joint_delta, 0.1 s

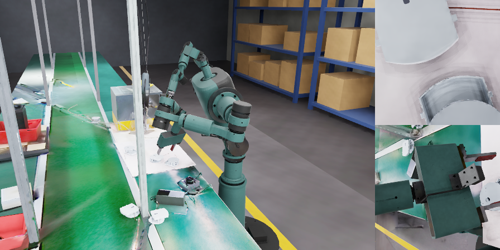R joints 78 18 87 145 3 1 -51, 396 -231 306, 30 78 -55, 17 -61 -77, 86. L joints -33 119 23 -83 107 -51 115, 417 -127 81, 30 -38 -88, -85 -53 -6, 86. Base. Head 6 63. Camera 557 1583 860, -14 -93 -34, -99 15 0

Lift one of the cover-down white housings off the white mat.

L548504476520596443408501 B500500500 E500500
